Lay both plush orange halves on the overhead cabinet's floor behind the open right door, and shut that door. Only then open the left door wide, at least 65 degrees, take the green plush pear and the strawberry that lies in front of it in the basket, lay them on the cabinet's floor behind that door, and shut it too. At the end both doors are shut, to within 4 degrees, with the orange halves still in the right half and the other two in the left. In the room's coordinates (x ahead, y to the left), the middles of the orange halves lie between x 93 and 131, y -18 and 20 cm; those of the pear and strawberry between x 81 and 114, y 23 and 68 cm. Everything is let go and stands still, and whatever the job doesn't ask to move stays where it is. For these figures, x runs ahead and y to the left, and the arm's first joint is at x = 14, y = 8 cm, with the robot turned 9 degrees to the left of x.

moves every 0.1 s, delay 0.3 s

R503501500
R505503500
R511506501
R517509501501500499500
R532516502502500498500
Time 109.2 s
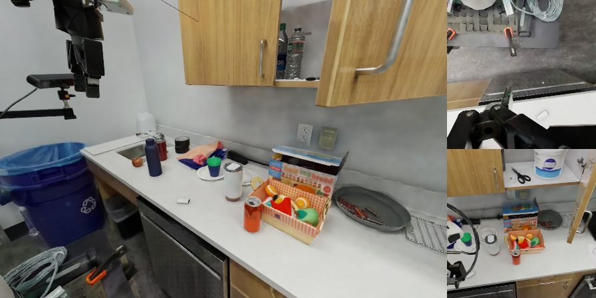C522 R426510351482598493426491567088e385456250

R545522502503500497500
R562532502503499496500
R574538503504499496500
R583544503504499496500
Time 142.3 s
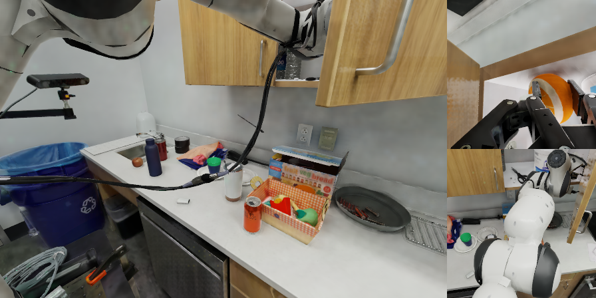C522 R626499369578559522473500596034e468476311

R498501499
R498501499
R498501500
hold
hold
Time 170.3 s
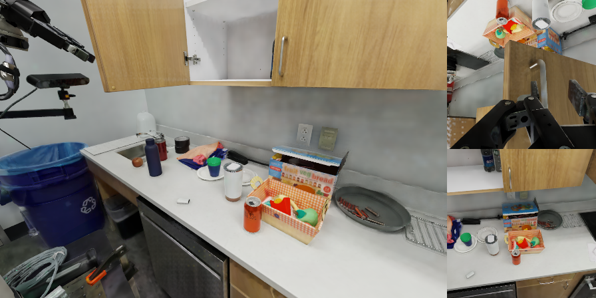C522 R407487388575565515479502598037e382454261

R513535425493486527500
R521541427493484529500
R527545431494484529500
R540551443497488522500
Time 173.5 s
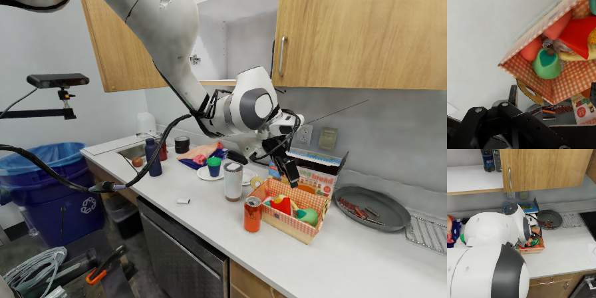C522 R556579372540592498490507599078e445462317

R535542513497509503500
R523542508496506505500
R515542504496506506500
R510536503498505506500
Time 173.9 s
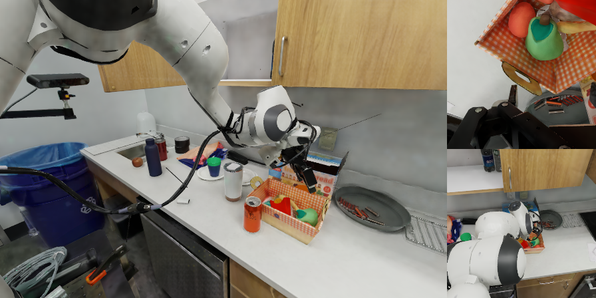C522 R573589378543590492499509600078e456477328

R507531502499505505500
R505522502500504504500
R503515501500504503500
R501511501501504503500
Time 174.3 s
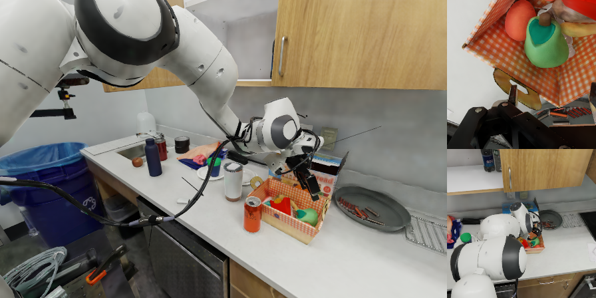C522 R577598378540591487500514599078e461486332

R500510501501504503500
R500510500501504503500
R499511500501504503500
R500510500501503503500
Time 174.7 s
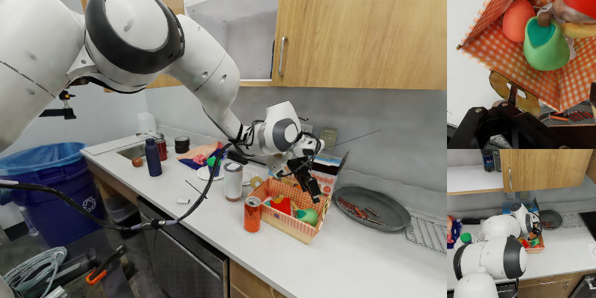C522 R578600379540591486500515599078e462489332

R501508501
R502505501
R502502501
hold
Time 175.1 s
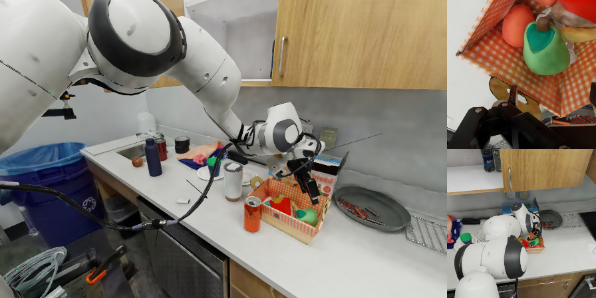C522 R578602379537592486502515599078e463490332

R499498500
R498498500
R498498499
R498498499
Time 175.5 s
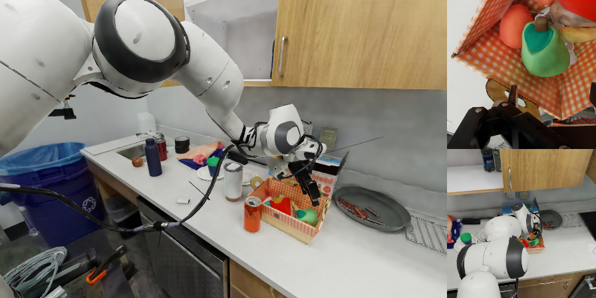C522 R578603379536592486503514599078e464492332

R498498499
R498498499
R498498499
R498498499
R498498499
R498498499
R498498499
R498498499
R498499499
R498499499
R498500499
R498500499
R498501499
R498500499
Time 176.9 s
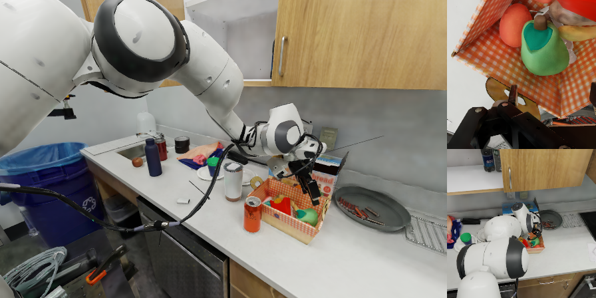C522 R579603379536592486503514599078e464491332

hold
hold
hold
hold
hold
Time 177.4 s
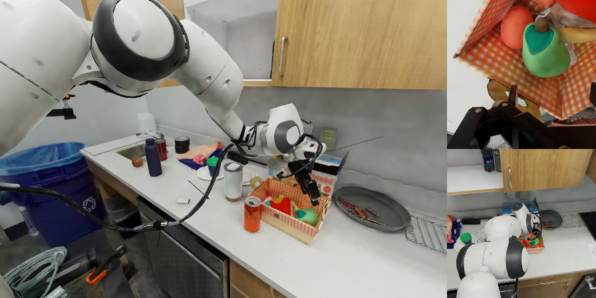C522 R578603379536592485503514599078e464491332

hold
R501507500
R501513499
R501518499
R502523500
R505525501
R507527502
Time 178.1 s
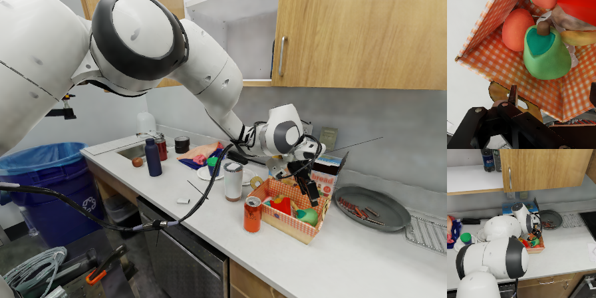C522 R577604378535592485503515599078e463491332

R508527503
R509527503
R511527503
R512526503
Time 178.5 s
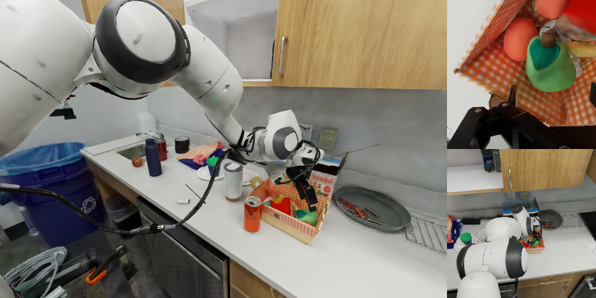C522 R576608377535592485503515599078e464492333

R513524504502501498500
R514523504502501498500
R515520505502502498500
R515519505502502498500
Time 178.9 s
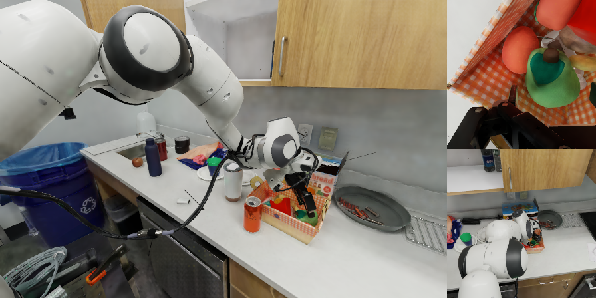C522 R575614376535592485501516599078e465495334

R514515506502502498500
R514512506502502498500
R513510506503502498500
R513509506503502498500
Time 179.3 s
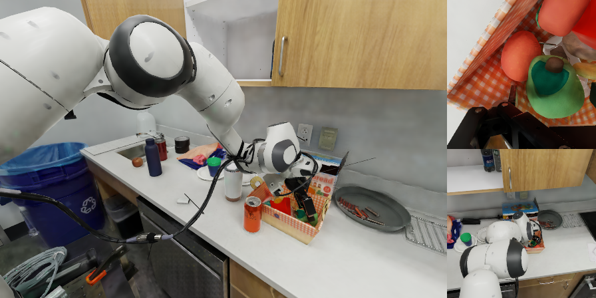C522 R576618376535592484501516599078e465497334

R512509506503502498500
R512509506502502498500
R511509506502502498500
R509506506
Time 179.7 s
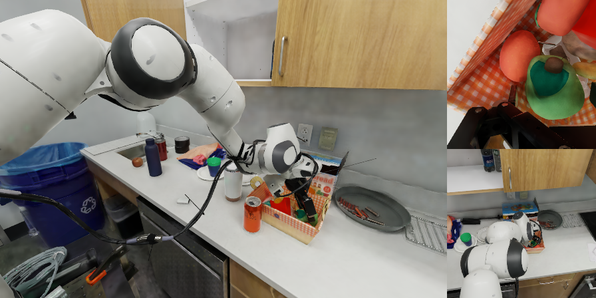C522 R576618376535592485501516599078e466498334

R506503505
R503499504
R500496502
R499496500
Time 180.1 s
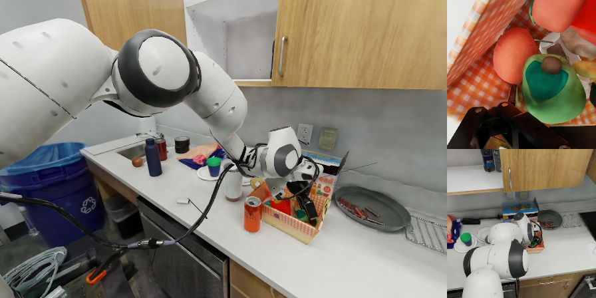C522 R578621377536592485503515599078e467501335

R497497499
R497498498
R497498498
R497498498
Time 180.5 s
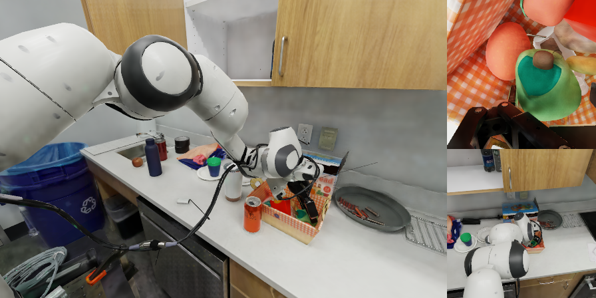C522 R580621378537592486503514599078e468503335

R497498497
R497498498
R497498498
R497498498
R497498498
R497498498
R497499498
R497499499
R498500499
hold
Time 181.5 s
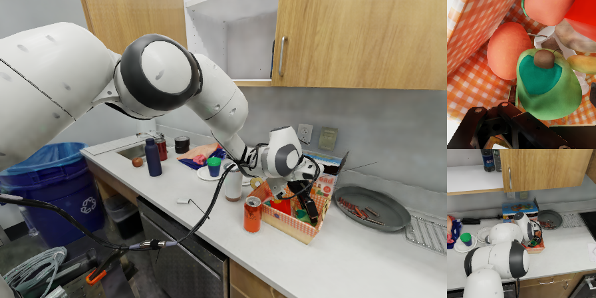C522 R580620378537592486504514599078e468502335

hold
hold
hold
hold
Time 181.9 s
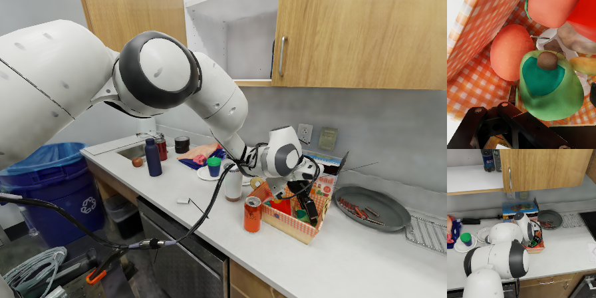C522 R579620377536592486504514599078e467502334

R500500501500499500460
R500500501500499500460
R500500501500499500460
R501500500500499500460
R501500500500499500460
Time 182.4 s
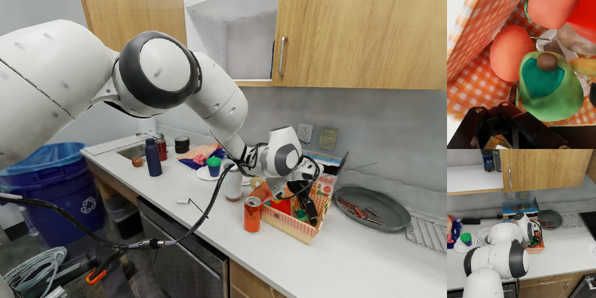C522 R579620377536592486504514599069e467502334

R501500500500499500460
R501500500500499500460
hold
hold
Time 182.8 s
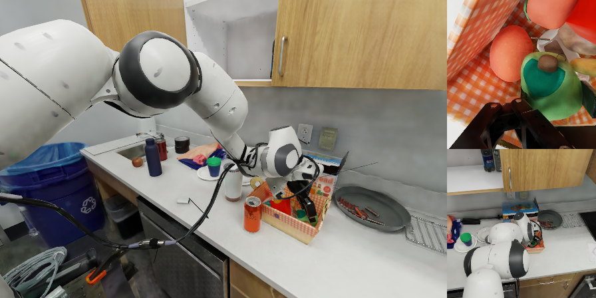C522 R579620377536592486504514599057e467502334

hold
hold
R501493500
R501486501
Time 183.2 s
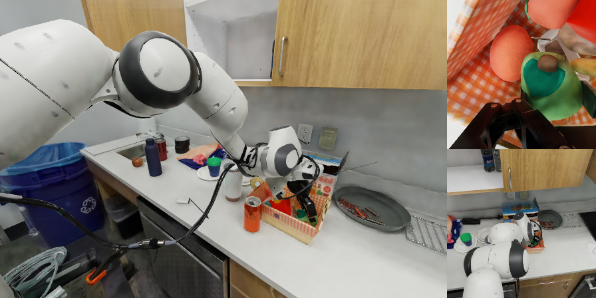C522 R579620377536592486503514599057e467501334

R501476500
R499468499500500499490
R495457497502501498490
R491448496503501497490
R486437495505501495490
R482429495506500493490
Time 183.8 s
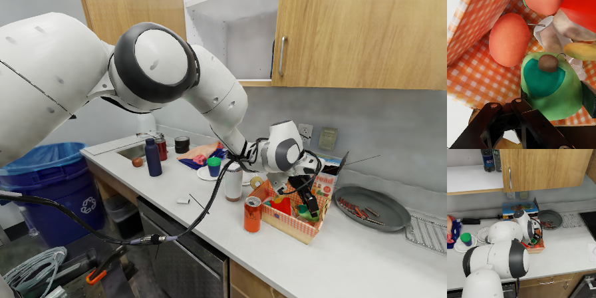C522 R580614379538592488503512599057e466498333

R469427498505497496490
R457428501504495499490
R441433508502490503490
R431436513500487505490
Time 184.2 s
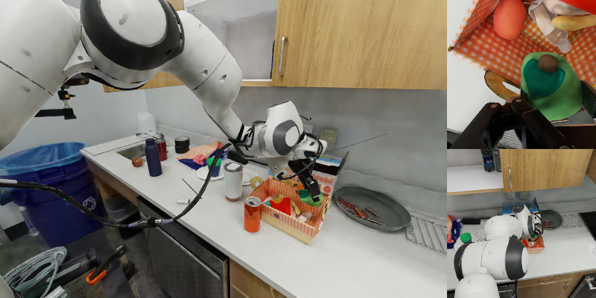C522 R578597380542591494503505600057e461485330

R423439517499485507490
R421439519498484508490
R425437520498483508490
R431434520498483508490
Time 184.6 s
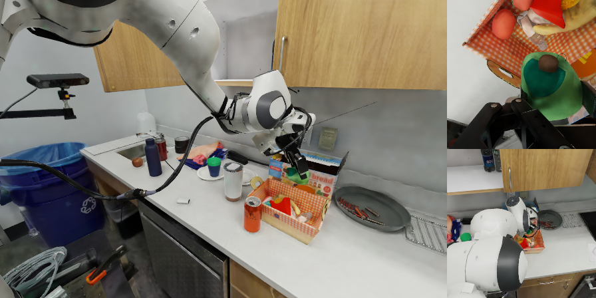C522 R564577385540592502493501600057e450469322

R438431522499482503490
R442430525501480499490
R446428529503479497490
R449427529503479495490
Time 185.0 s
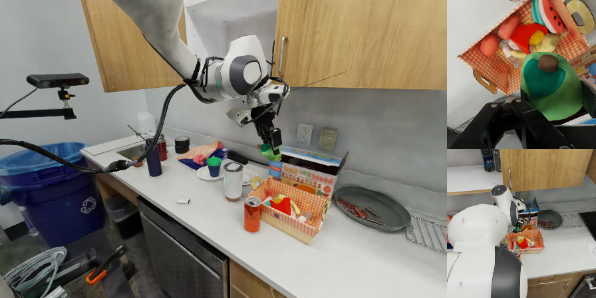C522 R541558393531595508475500597057e438457311

R454425530503479495490
R457423531503479495490
R459422532503479495490
R461421535504479495490
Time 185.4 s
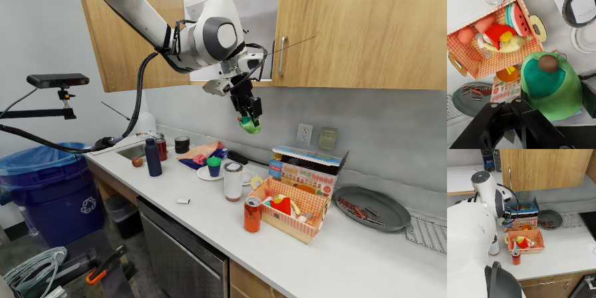C522 R524536403531593519453498588057e428450301

R462420538504480495490
R463420540504480496490
R470425545503480496490
R476431549503479496490
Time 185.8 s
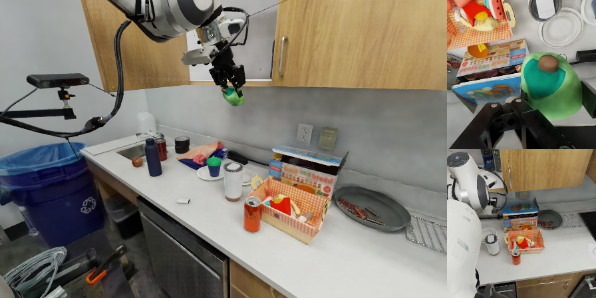C522 R509513413532590530433499574057e422447294

R492446556505484495490
R505459564506490495490
R521479571506496496490
R531492578507499496490
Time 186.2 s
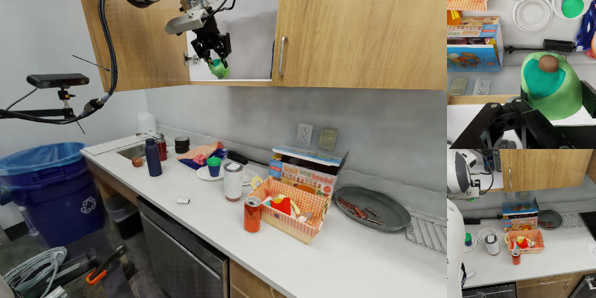C522 R497491424529586541418500557057e420447293

R539500582508500496490
R543504582508501496490
R542504576508501497490
R540502571507501497490
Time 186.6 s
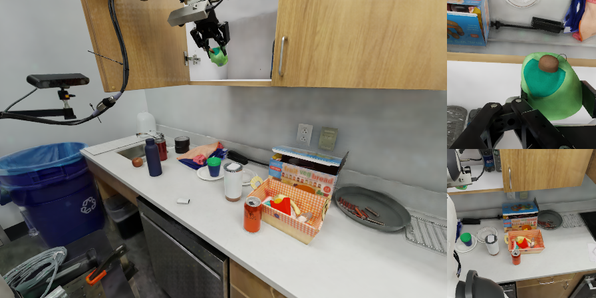C522 R498483439530582549414501551057e423449302

R534502558506501497490
R530504547506501498490
R525507534505501499490
R520510525503501500490
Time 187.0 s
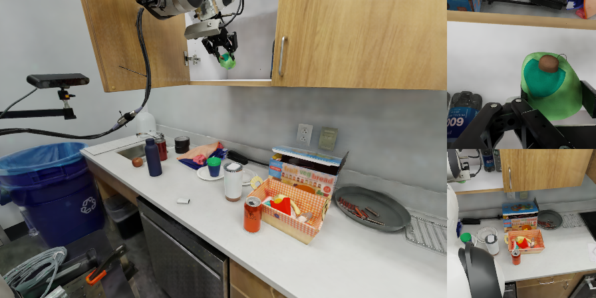C522 R506485457533578554414501551057e430456317

R517511518
R514511515
R512508512
R511506511
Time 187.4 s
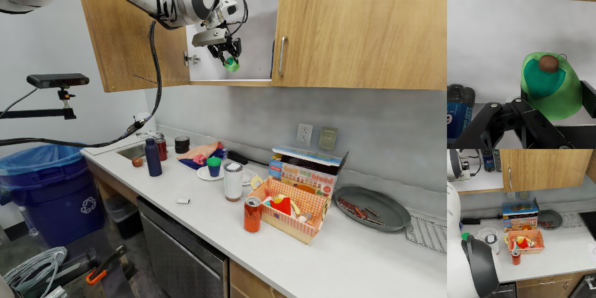C522 R510488465534576556414501551057e433462324

R510505510
R510505510
R510505510
R510505510
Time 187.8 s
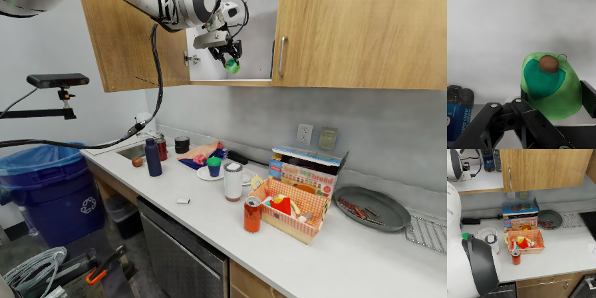C522 R511489466534576556414501551057e434463325

R510505509
R508505508
R505503506
R502501503
hold
R498498498
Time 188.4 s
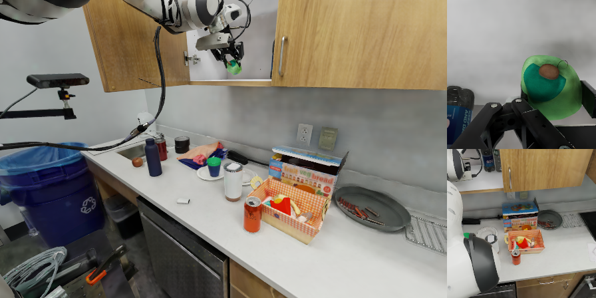C522 R513491468534575557414500551057e435465327

R497498497
R497498497
R497498497
R497498497
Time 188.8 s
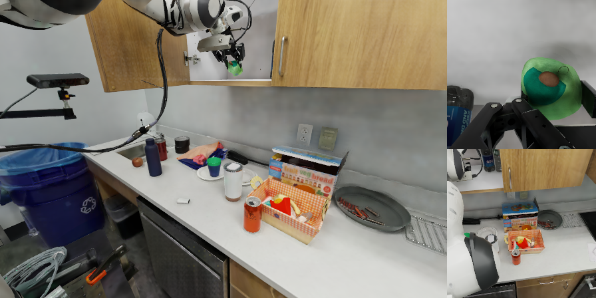C522 R514491470534575557414500551057e436466329

R497498497
R497498497
R497498497
R497498497
R498499497
R498499497
R499499497
R499500497
R499500497
R500501498
R500501499500500500521
R500500500500500499521
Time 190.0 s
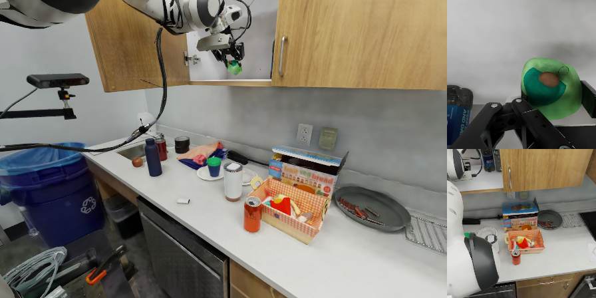C522 R513491469534575557414500551057e436466328

R501500500500500499521
R501500501501500499516
hold
hold
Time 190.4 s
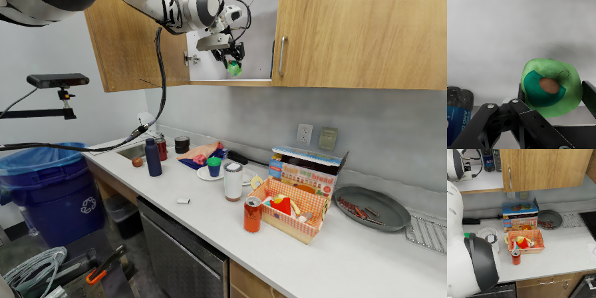C522 R513491469534575556414500551068e436465328

hold
hold
hold
hold
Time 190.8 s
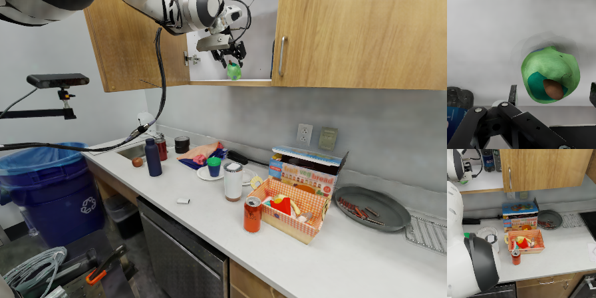C522 R513491469534575557414500551078e436465328

hold
hold
R498494496
R496488492
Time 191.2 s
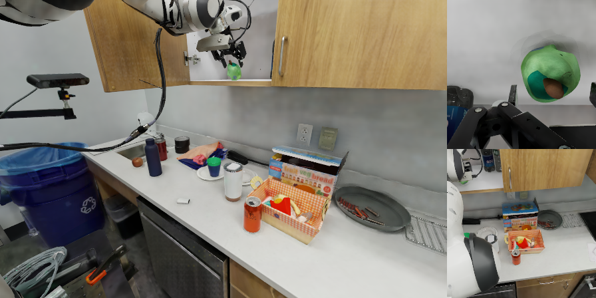C522 R513491469534575557414500551078e435465327

R491477484
R486468476
R482471466497501502500
R480478457494502503500
R480495445491504506500
R480509435488506507500
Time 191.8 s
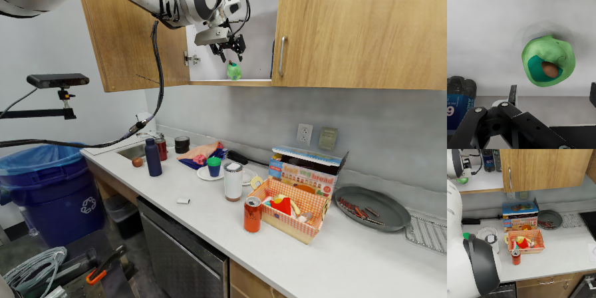C522 R512484466535573559414500551078e434462324

R482524422485509509500
R484532411483512510500
R493543410485516511500
R501551413487519511500
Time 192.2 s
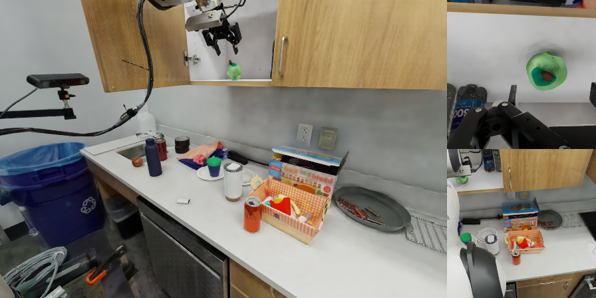C522 R506481452531579552415499552078e429455314

R515563424490522509500
R525572433492524508500
R532577442493526507500
R536577449494526507500
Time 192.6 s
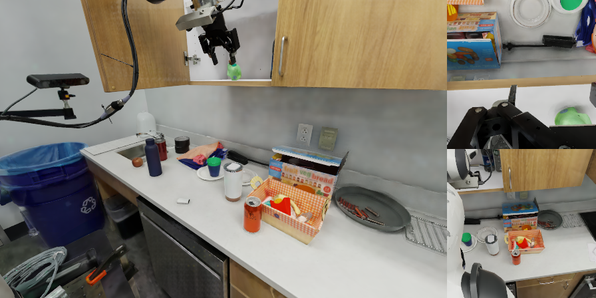C522 R503493428526589536422498562078e424449302

R538576453495526506500
R540573455495525506500
R543573458495525505500
R545575460494525505500
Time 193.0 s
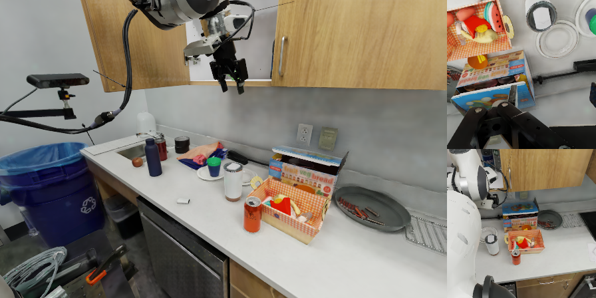C522 R511517409523595523438496578078e424448297

R549575463494526506500
R553575466494526506500
R560573470495527505477
R564572474497529503477
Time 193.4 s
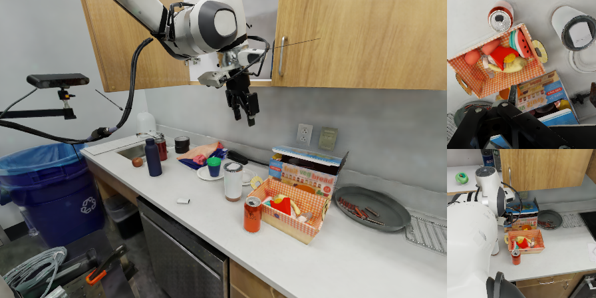C522 R520540393519597513458497590078e428449299

R571570479499531501478
R576567483500533498493
R582565488501534497500
R585563491501534496500
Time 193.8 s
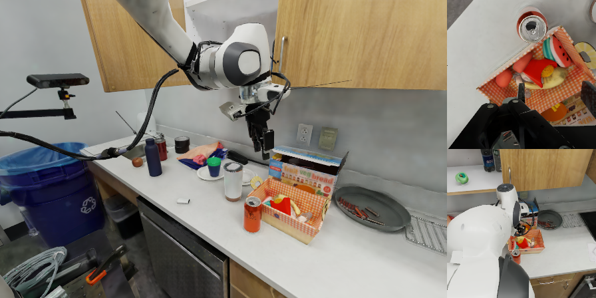C522 R534562380516599503481500598058e437455307

R584559494501531496500
R581555496500529496500
R568551500498524498500
R556549504495520500500
